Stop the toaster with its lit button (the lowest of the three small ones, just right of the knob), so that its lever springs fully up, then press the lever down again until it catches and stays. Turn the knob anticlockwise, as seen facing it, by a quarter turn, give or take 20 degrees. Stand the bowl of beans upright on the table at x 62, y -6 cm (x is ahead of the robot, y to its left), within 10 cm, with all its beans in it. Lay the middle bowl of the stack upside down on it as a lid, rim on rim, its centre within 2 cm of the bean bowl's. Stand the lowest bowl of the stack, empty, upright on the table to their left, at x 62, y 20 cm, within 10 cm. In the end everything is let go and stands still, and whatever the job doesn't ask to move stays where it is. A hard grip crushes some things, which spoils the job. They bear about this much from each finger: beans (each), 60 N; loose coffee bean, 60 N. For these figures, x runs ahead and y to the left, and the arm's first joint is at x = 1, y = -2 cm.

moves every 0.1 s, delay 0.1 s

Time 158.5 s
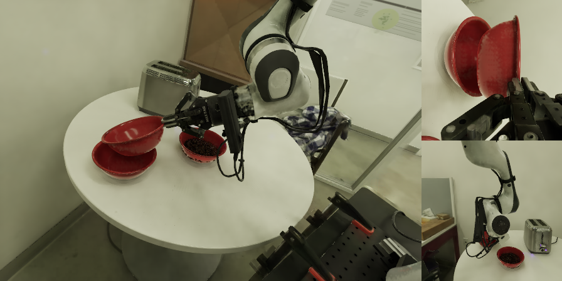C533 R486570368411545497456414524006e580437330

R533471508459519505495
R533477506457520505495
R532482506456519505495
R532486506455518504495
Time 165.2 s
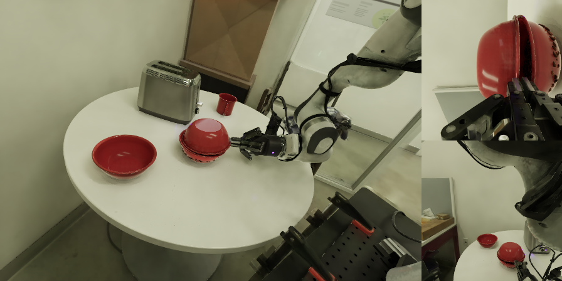C533 R538594395400508496508600498006e610476359

R501502501
hold
hold
hold
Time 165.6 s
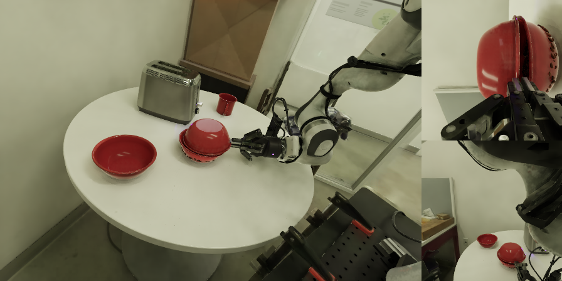C533 R539595395400506497506600499006e612477359

hold
hold
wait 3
R499500499500499499528
R500500499500499499528
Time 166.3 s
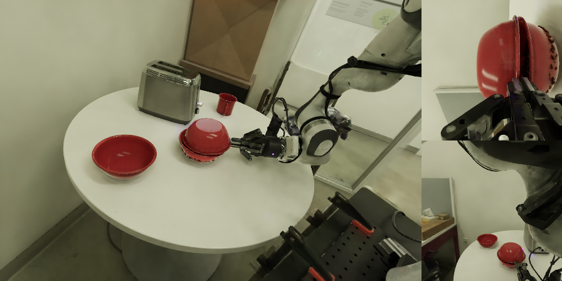C533 R538595395400506497506600499007e612477359

R500500500500500499526
R500500500500500499516
R500500500500500499507
hold
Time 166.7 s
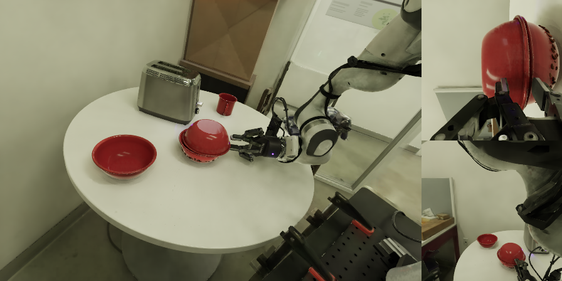C533 R538595395400506496506600499033e612477359

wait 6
R505499499
R511499499
R524495499500500499500
R536491499500500497500
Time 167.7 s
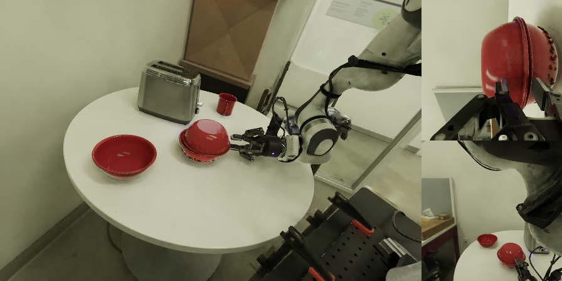C533 R540595395400508496508600500033e612476358

R541479500500500493500
R542466499499501489500
R534460498499501487500
R526459495499500486500
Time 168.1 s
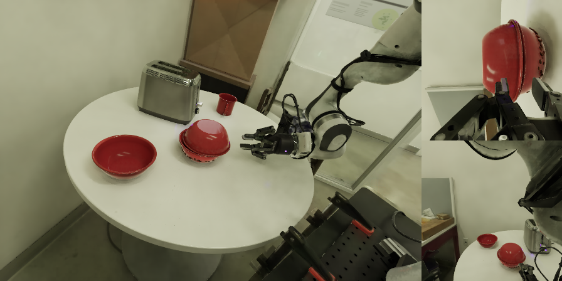C533 R551590397402517497517599501033e614468356

R517467493499500489500
R510477490498500491500
R505488490498500495500
R503496490498500497500
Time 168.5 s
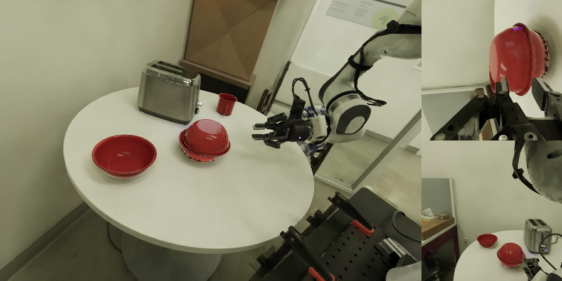C533 R555581398404526497526596502033e613456351

R502500492
R503502494
R503501496
R502500497
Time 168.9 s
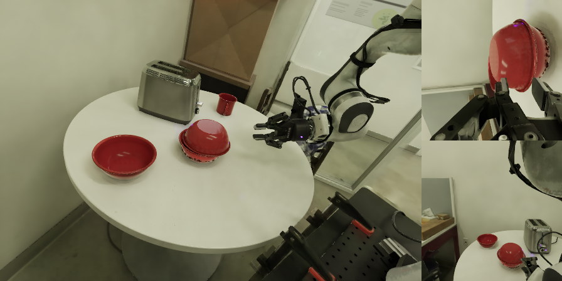C533 R555582396404527497527596501033e612454350

R502500498
R500499498
R500498499
R500498500
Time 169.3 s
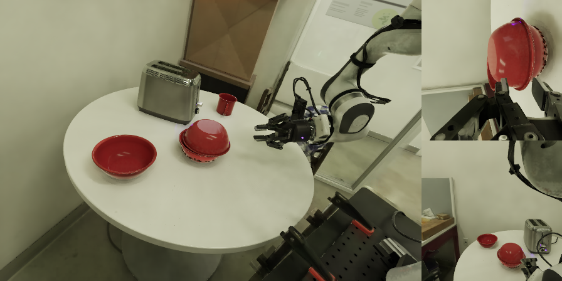C533 R556582396404528497528596501033e612454350

R500498500
hold
hold
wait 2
R497501505503499500467
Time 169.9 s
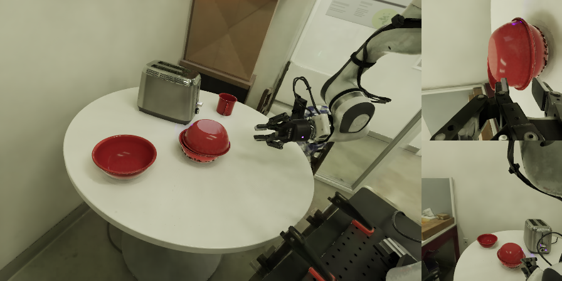C533 R556582396404528497528596501033e612454350

R494503509507499500467
R486508523517498498470
R478513536526497497480
R470520550535496495490
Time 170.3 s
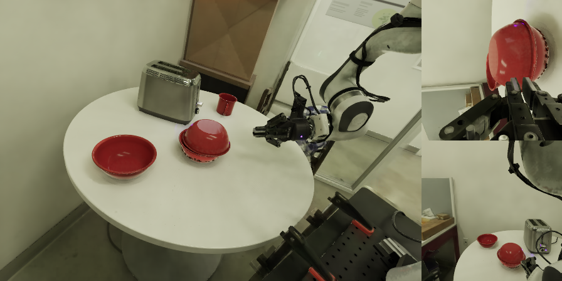C533 R554582399404530498529595512000e610454350

R464525558539495494500
R462530561541494493500
R462534563542494493500
R464536563542493492500
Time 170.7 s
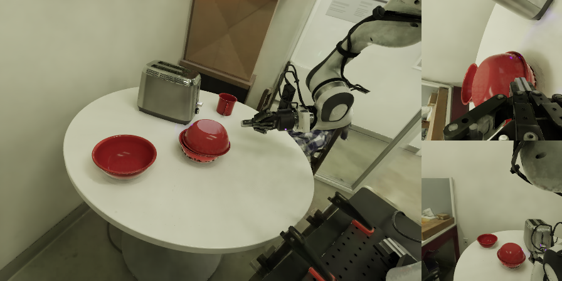C533 R544585413407536504533581549000e605457352

R465536564542493492500
R465536565542492491500
R465536565541492491500
R465536564540491490500
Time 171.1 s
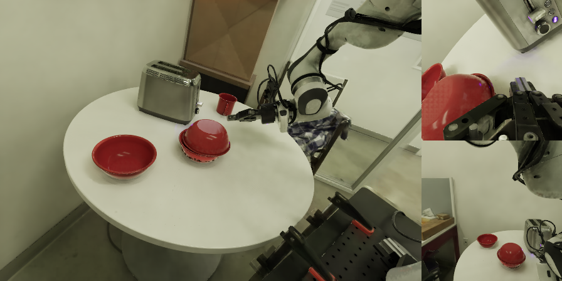C533 R534591429410542511533550580000e598465354

R465536563539491490500
R469534557534492491500
R473532551530494492500
R481528541523496494500
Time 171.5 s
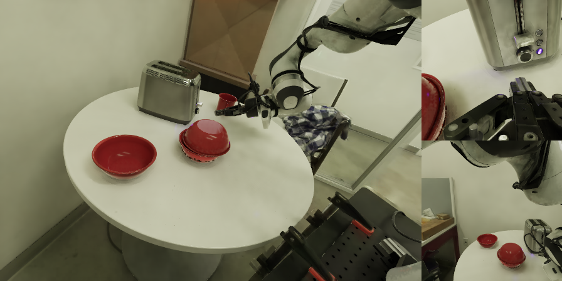C533 R524596443413547517527516595000e592474356

R487524532517498496500
R494520523511500499500
R498517516507502500500
R500516512504502501500
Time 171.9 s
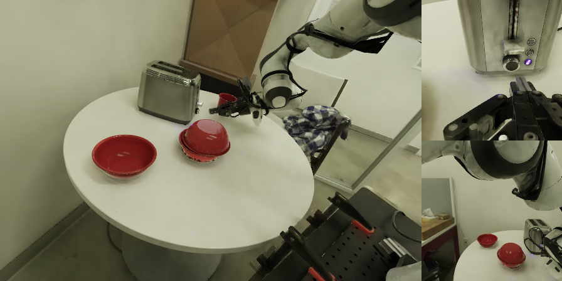C533 R521598449414548519523503597000e589480357

R501515509503503501500
R501514508502503501500
R501513507502503501500
R500512505
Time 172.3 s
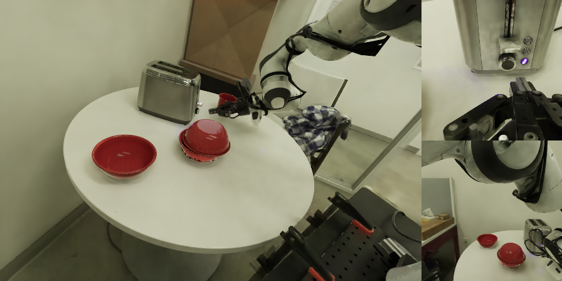C533 R521600450415548521524501597000e589483358

R500508504
R500503503
R500499503
R501497502
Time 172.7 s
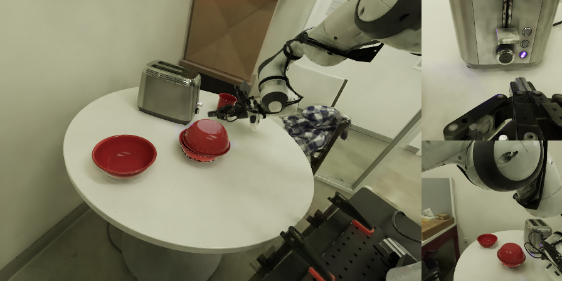C533 R521603451415547522525500597000e589485358

R501497500
R501498499
R500499498
R500499497
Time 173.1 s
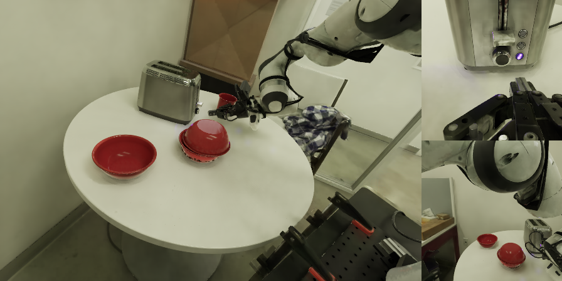C533 R521602452414547523526500597000e590485358

R500499497
R500500497
R501500497
R501500497
R501500497
R501500497
R501499498
R501499498
R500498499
R500498499
R497499502499500498500
R493500504499501497500
R484503510498503494500
R475506515497505492500
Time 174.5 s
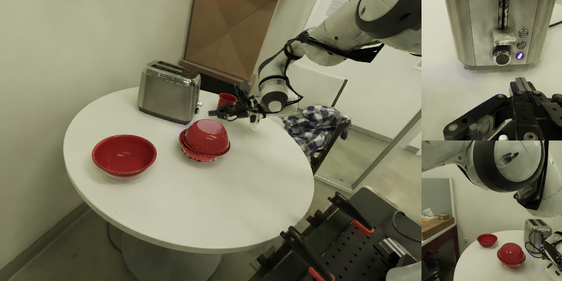C533 R521603452416548524527500596000e588485358

R470507517497505493500
R468507517497505494500
R474508514498503497500
R480510513498502498500
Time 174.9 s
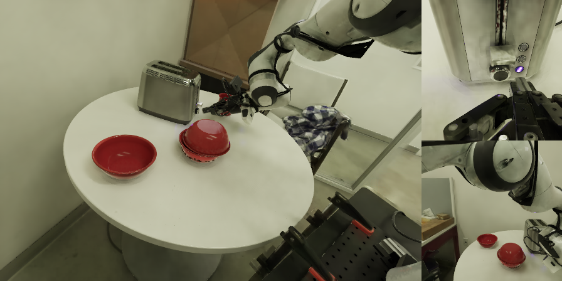C533 R513602455420554526531500595000e584486356

R486511511
R488511509
R489511507
R491511506
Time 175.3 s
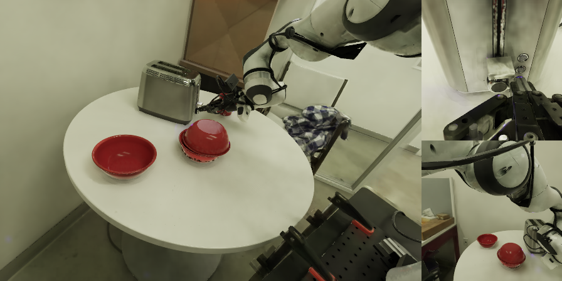C533 R511602457420554527532500595000e582488356

R496510504
R501509503
R509508501
R516507500
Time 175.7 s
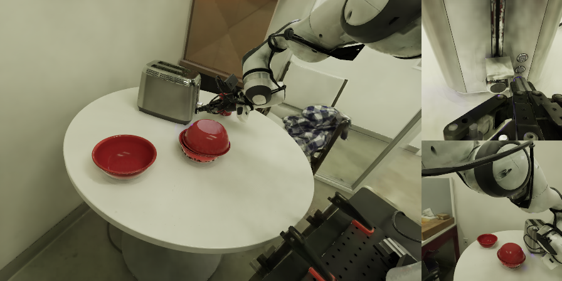C533 R511602457421554527532500595000e582488356

R518506497497499501500
R517504494495498502500
R511500490491497505500
R505497487488496507500
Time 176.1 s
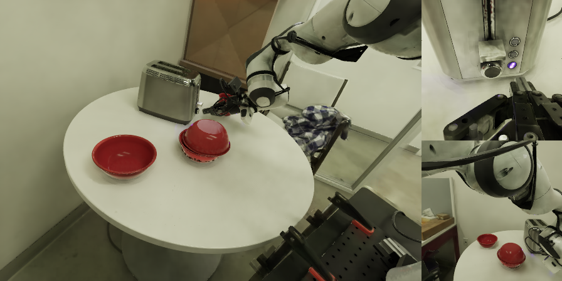C533 R516604457420554526532502595000e584488357

R501495484483495509540
R498495483480494510540
R497496484480494509540
R497497487481494508531
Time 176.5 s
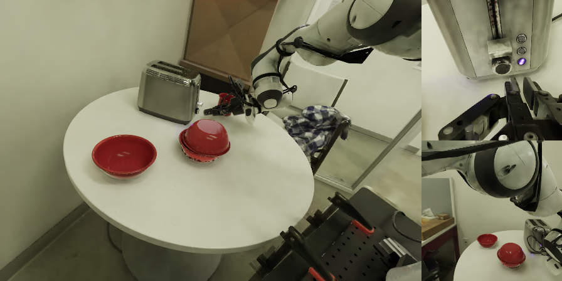C533 R517602452415550514527520594022e587489358

R496500491484495506522
R496503494486495505512
R496505496489496504500
R496506498492497503500
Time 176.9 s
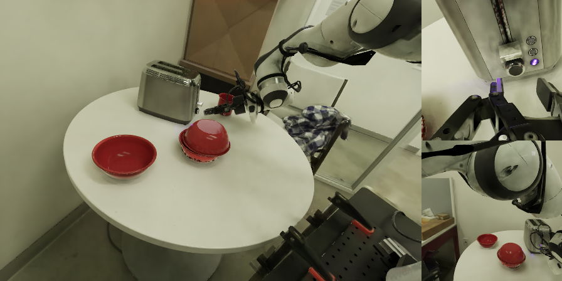C533 R516600448412547505522533592043e589490358

R496507500494498502500
R495507501496498501500
R493506502496498501500
R490506503497498501500
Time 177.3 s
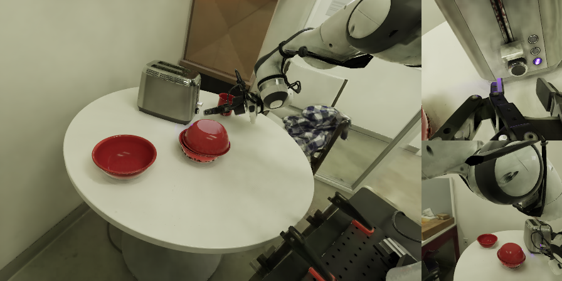C533 R516601448411546503522536591043e589491358

R486507503497498501500
R484507503497498500500
R485508502497498500500
R485508502498498500500
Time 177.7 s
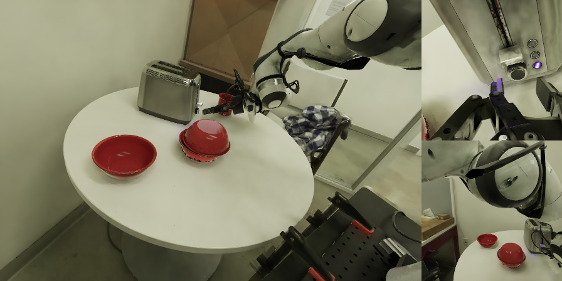C533 R514600449411546503521536591043e589493358

R486508502
R487508502
R487508503
R487508503
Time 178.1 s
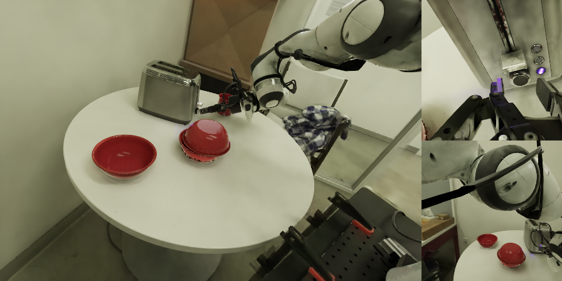C533 R511600449411545502521536591043e588494358

R488508503
R490509503
R492509503
R493509502
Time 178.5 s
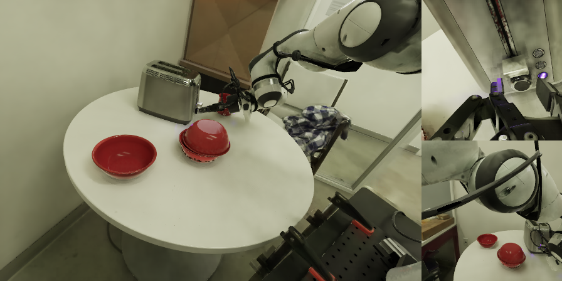C533 R510600449411545502520536591043e587495358

R494508502
R494508501
R494508501
R494506502
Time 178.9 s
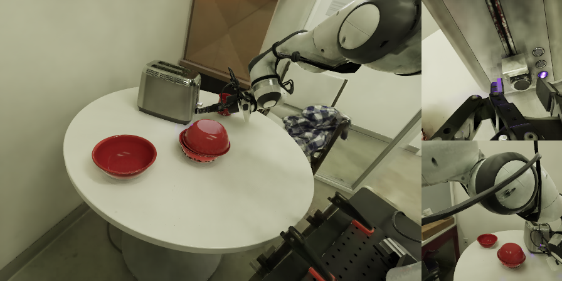C533 R510602449411545501520538590043e587497358

R495502504
R497499505
R500497505
R501497503
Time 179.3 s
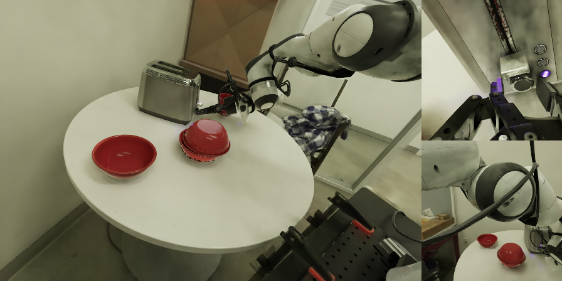C533 R508603450411546501520538590043e586500357

R501497501
R500497500
R500498499
R500498498
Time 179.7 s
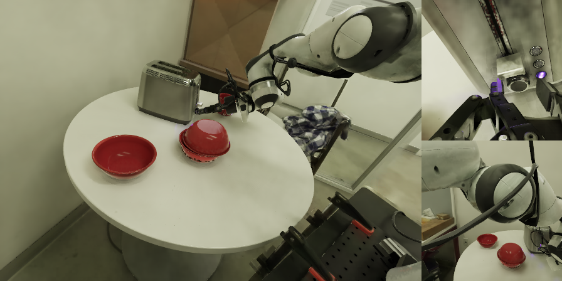C533 R508603450411546501520537590043e586500357

R500498498
R500498498
R500498499
R500498499
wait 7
R504498499
R508498498
R516498496
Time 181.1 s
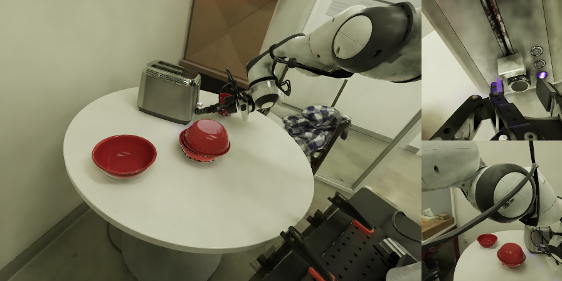C533 R509603450411546500520538591043e587499358

R523498495
R526499496502500500500
R525499497504500499500
R520500500509500497500
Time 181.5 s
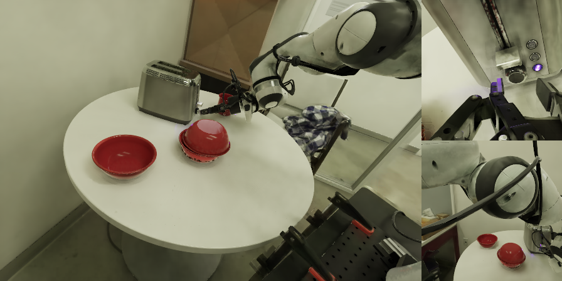C533 R514602450411546501520537591043e588497358

R515501502512501496500
R511504506516501493460
R508506509519502491460
R505507509519501490460
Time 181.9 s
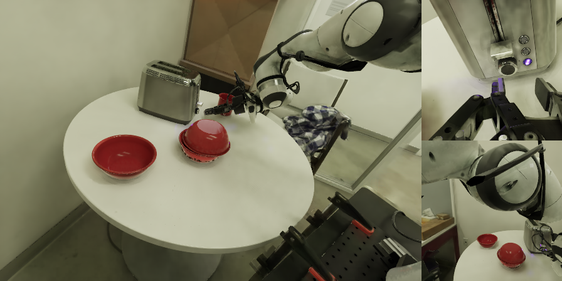C533 R518602453413549507521524595030e588493358

R503507507518501490470
R503506505515501491480
R504506504513501492490
R504505503509501494500
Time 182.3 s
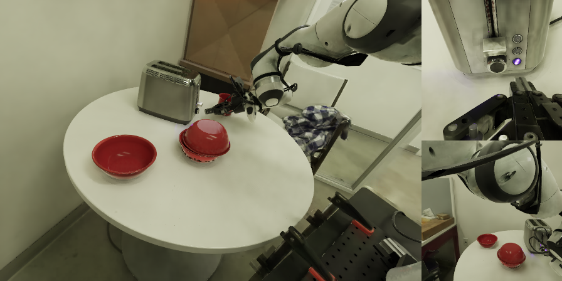C533 R518603455417554515523508597000e586491358

R504504501507501495500
R502504500505501497500
R500504500504501497500
R496504500503501498500
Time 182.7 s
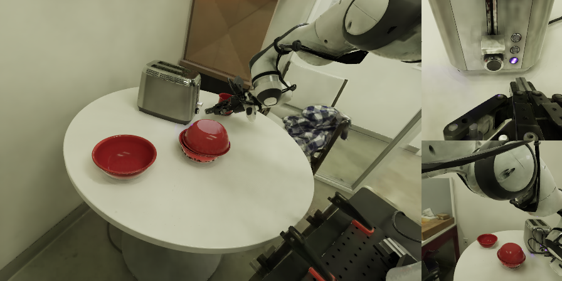C533 R518603456418555517523503597000e585490357

R493504500502501498500
R491504502502501498500
R489504503502502498500
R488504505502502498500
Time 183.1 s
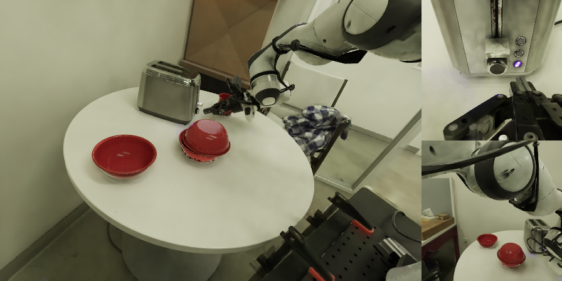C533 R515603455418555517522502598000e584490357

R488504507502502498500
R489505508501502498500
R490506509501503499500
R492508508501503499500
